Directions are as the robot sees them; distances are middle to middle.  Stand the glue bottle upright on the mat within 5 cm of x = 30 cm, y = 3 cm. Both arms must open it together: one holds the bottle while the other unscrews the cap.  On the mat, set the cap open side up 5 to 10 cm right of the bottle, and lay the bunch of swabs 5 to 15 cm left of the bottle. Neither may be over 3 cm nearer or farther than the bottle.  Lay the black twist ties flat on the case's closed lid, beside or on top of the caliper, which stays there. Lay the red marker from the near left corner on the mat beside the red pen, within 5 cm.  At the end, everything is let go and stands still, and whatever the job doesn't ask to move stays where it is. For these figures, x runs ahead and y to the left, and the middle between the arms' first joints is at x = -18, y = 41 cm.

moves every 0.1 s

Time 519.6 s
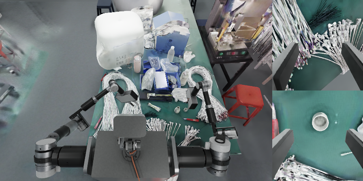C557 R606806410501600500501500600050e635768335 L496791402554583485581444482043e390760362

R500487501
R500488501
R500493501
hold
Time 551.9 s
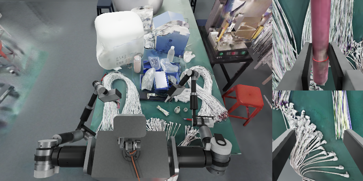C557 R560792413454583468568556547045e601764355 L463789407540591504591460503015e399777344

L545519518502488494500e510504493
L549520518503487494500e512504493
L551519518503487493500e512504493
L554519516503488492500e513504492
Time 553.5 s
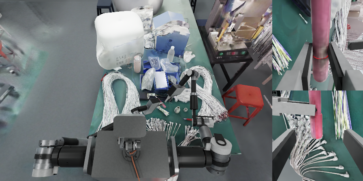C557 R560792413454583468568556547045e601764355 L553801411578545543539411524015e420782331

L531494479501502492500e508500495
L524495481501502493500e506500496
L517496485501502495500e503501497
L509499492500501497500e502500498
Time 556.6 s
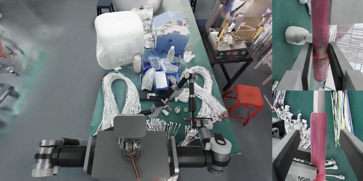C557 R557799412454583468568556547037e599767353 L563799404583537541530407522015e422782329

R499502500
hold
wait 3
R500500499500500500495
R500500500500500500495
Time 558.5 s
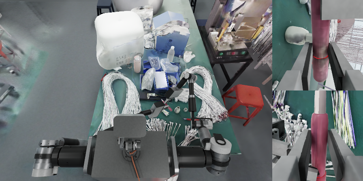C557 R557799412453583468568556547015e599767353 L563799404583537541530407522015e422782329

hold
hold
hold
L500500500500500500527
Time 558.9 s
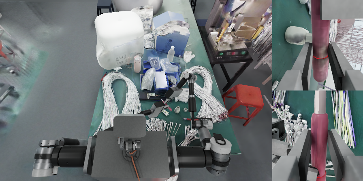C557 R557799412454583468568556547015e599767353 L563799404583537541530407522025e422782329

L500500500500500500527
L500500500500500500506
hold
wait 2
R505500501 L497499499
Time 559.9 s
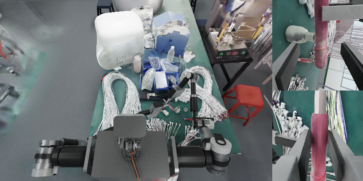C557 R562800413454583468567556549015e602766353 L560798402583537541530407521041e420783328

R514500500502497499500 L493497496e499505489
R514500499503496498500 L493497497
R514500498503495498500 L493497497
R514500497503495498500 L494498497
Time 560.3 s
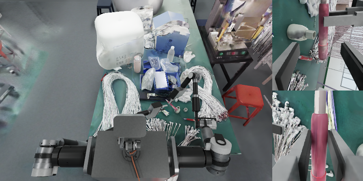C557 R568800412459585469565552555015e606766353 L557796401583537542530407522041e418785325

R513501495503495498500 L494498497
R512501493503495498500 L493497497e499504490
R512501493503496498500 L493497497e500504489
R512501493504495498500 L493498496
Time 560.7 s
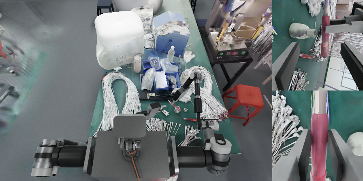C557 R574800410464588470563547562015e609767350 L554795399583537541530407521041e417786322

R511501491504495498500 L493497497
R510501491503495498500 L493498497
R510501491503495498500 L493498497
R510501490503495498500 L493498498
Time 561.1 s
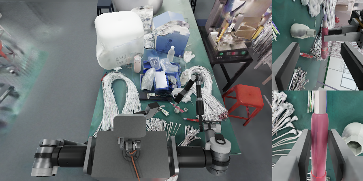C557 R578800406469591473559541570015e613769347 L551794399583537542530407522041e414787321

R510501490503495498500 L493498498e499503491
R510501490503495497500 L493498497e500504489
R511501490503495497500 L493497497
R510501491503495498500 L492497498
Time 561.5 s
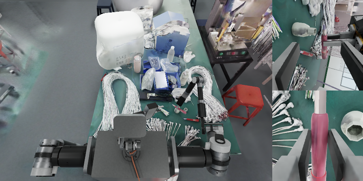C557 R582801401474593475555536576015e617771343 L548792397583537541530407521041e413788318

R510501490503495498500 L492498498
R510501490504495498500 L492498498
R510501491504495498500 L493498498
R510501490503495498500 L493498498e500503491
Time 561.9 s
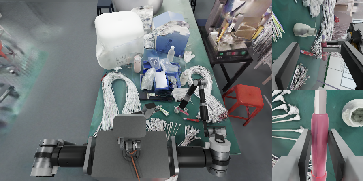C557 R586801397479595478549530582015e621772339 L545792396583537541530407521041e410789317

R510501489503495498500 L492498498e500503490
R510501490503496498500 L493498498
R510501490503495498500 L493497498
R510501490503495498500 L492498499
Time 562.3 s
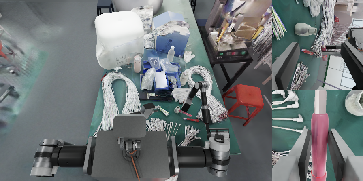C557 R590801393483597481544524587015e625773334 L542790395583537541530407521041e409790315

R510501490503495498500 L492498499
R511502490503495498500 L492498498
R511503490503495498500 L492498498e499502492
R510503490503495497500 L492498499e500502492
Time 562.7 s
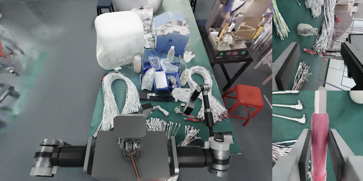C557 R595802389488598485537519591015e630774329 L538790395583537541530407521041e407791313

R510503491504495497500 L493498499
R510505491504495498500 L493497498
R510506490503495498500 L492498498
R509507492503495498500 L492498499
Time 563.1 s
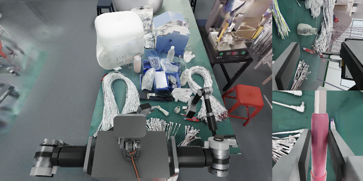C557 R599804385492599490531512594015e635775323 L535788394583537541530407521041e405791312

R509508493503495498500 L492498499
R508509492503495498500 L493498498e499502493
R507511493503495498500 L493498498e500502492
R507512495503495498500 L492498498
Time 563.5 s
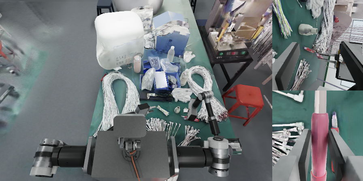C557 R601808383495600494523507597015e639775317 L532787393583537541530407521041e404792310

R506512496503495498500 L492497499
R505512496502495498500 L492498499
R505513496503495497500 L493498499
R504513497503495498500 L493498498
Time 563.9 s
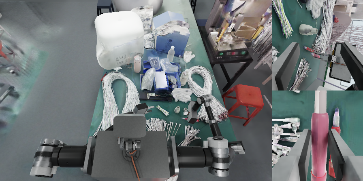C557 R603813382498600499515501599015e642775312 L529786393583537541530407522041e401792309

R504513496501497499500 L492498498
R503512497 L493498499e500501493
R502510498 L494498499e502501493
R502509498501499499500 L495499499
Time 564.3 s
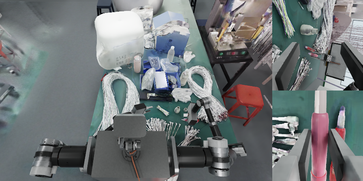C557 R604818381499600500513500599015e643775308 L526786392583537541530407522041e400793308

R501508498 L495499499
R501508498 L496499499
R501507500 L496499499
R501507499 L496499499
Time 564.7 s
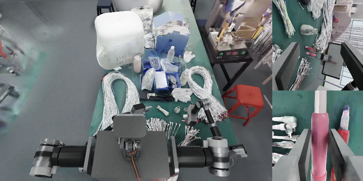C557 R604821381500600501513499599015e643776306 L524785392583537541530407522041e399793307

R501506499 L497499499
R500505499 L497499500
R500504500 L498500500e504501495
R500504500 L498500500e504501494
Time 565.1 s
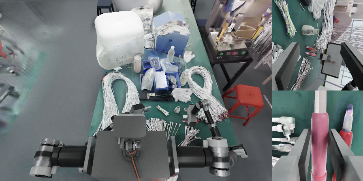C557 R605823381500600501513499599015e643776305 L523785392583537541530407521041e399793306

R500504499 L498499499
R500503499 L498499499
R500503500 L499499499
R500503500 L498500500
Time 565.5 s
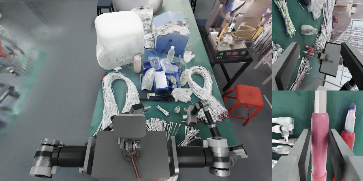C557 R605824380500600501513499599015e643776305 L522784391583537541530407522041e399793305

R500503500 L498500500
R500503500
R500502500 L499499500
R500502499
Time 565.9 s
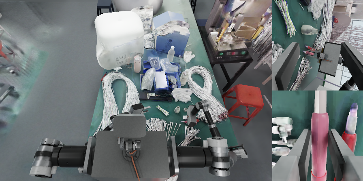C557 R605825380500600501513499599015e643776304 L522784391583537541530407522041e398793305

R500503500 L499499500
R500503500 L498499499
R500502500
R500502500 L499500500
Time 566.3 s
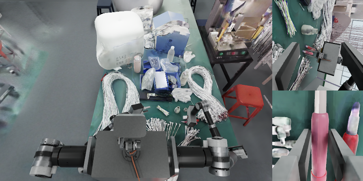C557 R605826380500600501513499599015e643776304 L521784391583537541530407522041e398793305

R500502500 L499500500
R500503499 L498500500e503501496
R500502499 Le504501496
hold
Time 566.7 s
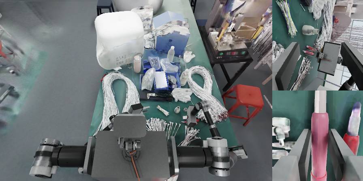C557 R605827381500600501513499599015e643776303 L520784391583537541530407522041e398794304

hold
hold
hold
R500501500499500500514
R500501500499500500509
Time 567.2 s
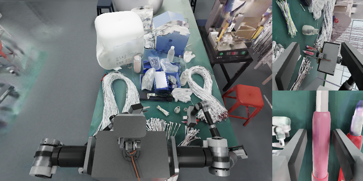C557 R606828380500600500513500599025e643776304 L520784391583537541530407521041e398794304

hold
hold
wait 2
R500494500
R500488500
